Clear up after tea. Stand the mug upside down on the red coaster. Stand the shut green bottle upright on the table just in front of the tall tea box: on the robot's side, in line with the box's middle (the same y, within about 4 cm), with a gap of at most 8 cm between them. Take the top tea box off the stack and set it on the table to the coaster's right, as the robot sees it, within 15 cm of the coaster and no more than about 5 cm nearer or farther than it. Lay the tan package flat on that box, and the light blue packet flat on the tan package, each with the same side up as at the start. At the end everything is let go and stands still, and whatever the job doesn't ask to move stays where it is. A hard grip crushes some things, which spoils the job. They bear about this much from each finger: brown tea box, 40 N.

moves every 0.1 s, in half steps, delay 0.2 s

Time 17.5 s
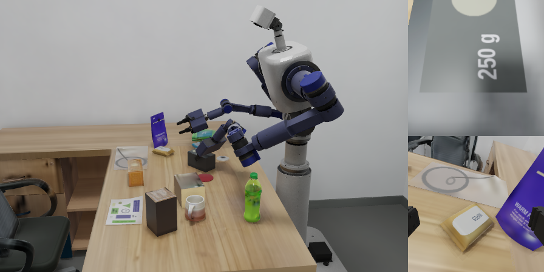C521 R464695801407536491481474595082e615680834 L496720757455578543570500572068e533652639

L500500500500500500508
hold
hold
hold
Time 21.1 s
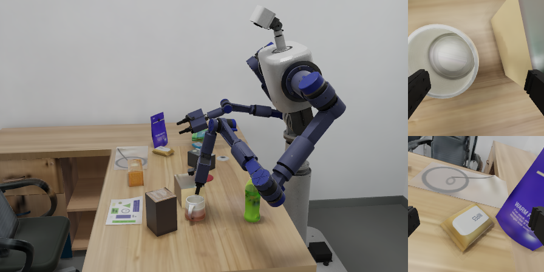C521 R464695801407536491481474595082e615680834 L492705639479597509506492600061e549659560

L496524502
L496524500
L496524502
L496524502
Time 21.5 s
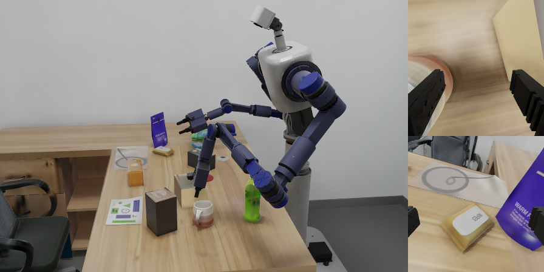C521 R464695801407536491481474595082e615680834 L491710639479597510505491599048e551660560

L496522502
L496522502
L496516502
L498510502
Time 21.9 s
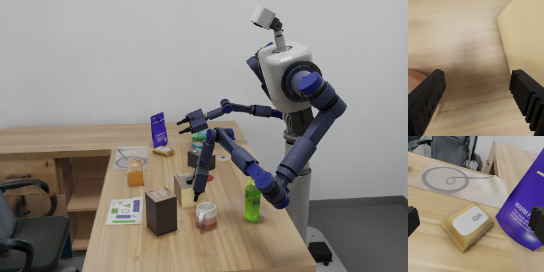C521 R464695801407536491481474595082e615680834 L490715639479597509505492600047e552661560

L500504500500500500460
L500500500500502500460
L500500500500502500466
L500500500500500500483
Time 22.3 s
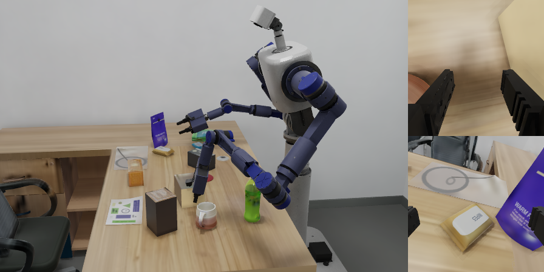C521 R464695801407536491481474595082e615680834 L490717639479597509505492599026e552662561

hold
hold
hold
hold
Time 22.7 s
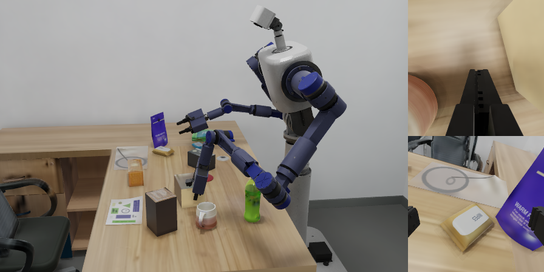C521 R464695801407536491481474595082e615680834 L490717639479597509506492599000e552662561

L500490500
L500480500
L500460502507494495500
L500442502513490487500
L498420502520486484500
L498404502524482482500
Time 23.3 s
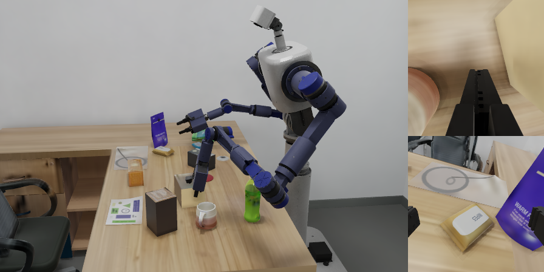C521 R464695801407536491481474595082e615680834 L490711639482598512503488599000e551660560

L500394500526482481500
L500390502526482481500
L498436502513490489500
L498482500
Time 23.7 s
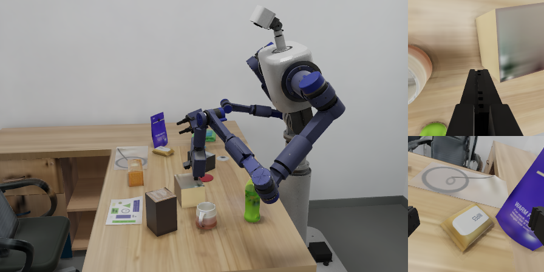C521 R464695801407536491481474595082e615680834 L491691640493596528488472595000e547657559

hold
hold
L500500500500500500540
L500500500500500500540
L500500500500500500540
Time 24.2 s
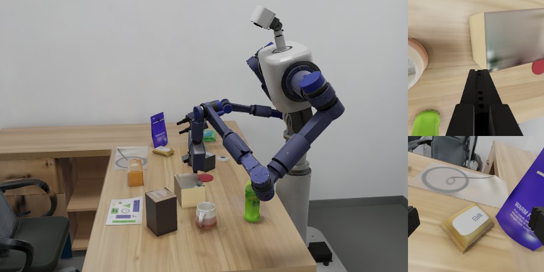C521 R464695801407536491481474595082e615680834 L490686640495595531484469594005e545655559

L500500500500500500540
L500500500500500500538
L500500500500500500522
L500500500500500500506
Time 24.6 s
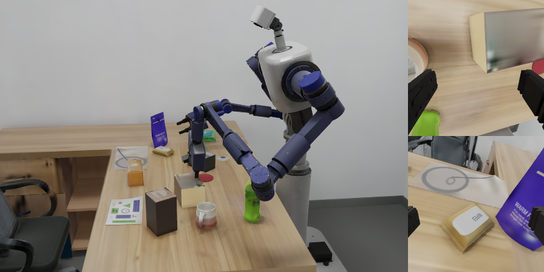C521 R464695801407536491481474595082e615680834 L490686640495595531484469594068e545655559

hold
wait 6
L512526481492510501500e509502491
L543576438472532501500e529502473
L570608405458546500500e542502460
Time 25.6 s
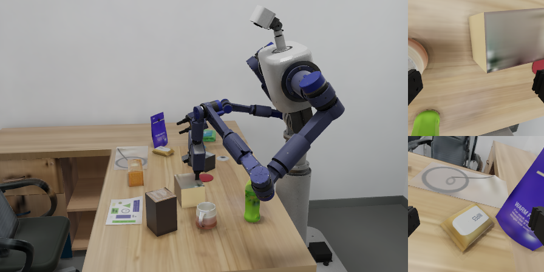C521 R464695801407536491481474595082e615680834 L491687639495595530486469594082e546655558

L563586418466538498500e538502466
L530538461486516499500e518500484
L507508493
hold
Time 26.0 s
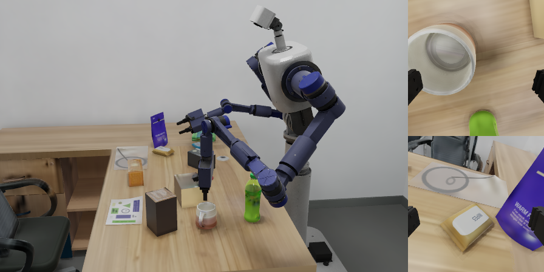C521 R464695801407536491481474595082e615680834 L502703625501600508512492599082e552655552

hold
hold
L500510500498500500464
L500520502498500500464
L500524502500500500477
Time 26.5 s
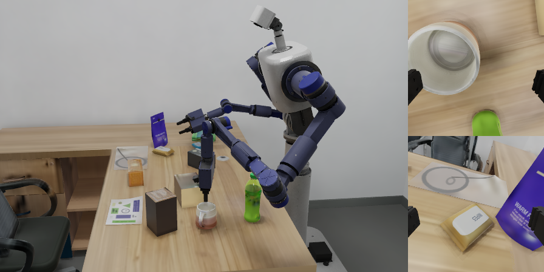C521 R464695801407536491481474595082e615680834 L502704624500600508512492599076e553655552

L500524502500500500493
L502524502
L502526502
L502526502
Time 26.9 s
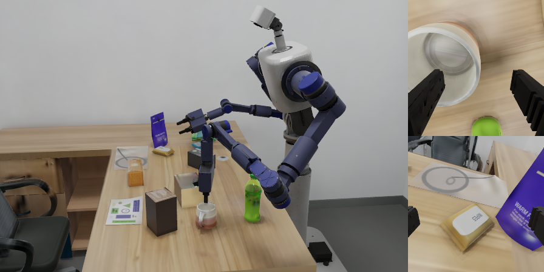C521 R464695801407536491481474595082e615680834 L502709624500600507512493599048e554657552

L500524502
L500524500
L500524502
L500516500
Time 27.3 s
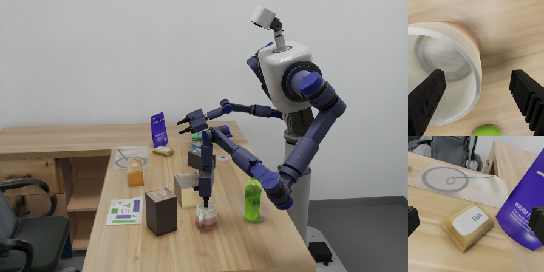C521 R464695801407536491481474595082e615680834 L502714625500600507512493599047e555658553

L502508500
L500504500500500500460
L500502500500500500460
L500500500500500500466
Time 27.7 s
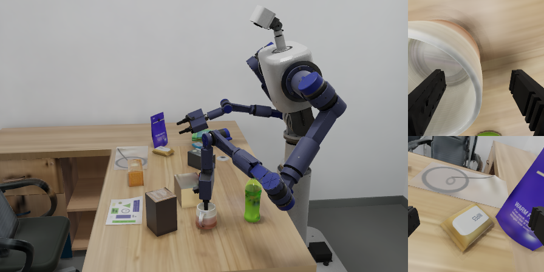C521 R464695801407536491481474595082e615680834 L502717625500600507512493599041e556659553

L500500500500500500483
hold
hold
hold
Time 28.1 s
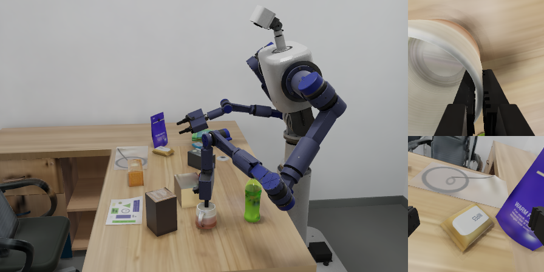C521 R464695801407536491481474595082e615680834 L502717625500600507512493599005e556659553

R500492498 L500492500
R500484498 L500482500
R496470483492498495500 L499468514505494492496
R493460469483496488500 L493456527509488487496
R491446449478492484500 L489444549516482484496
R489438436474490481500 L485436563518478480496
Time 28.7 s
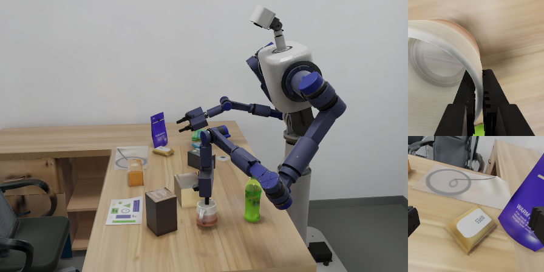C521 R464691798408539489480479596082e611682834 L502713626504599509508490599005e553658555

R485434428472490479500e398532475 L484434573518478478496
R486432424470492479500e388532460 L484432577518478478496
R486430422470492481500 L482432579518478478496
R484432422472490481500 L481434580518478478496
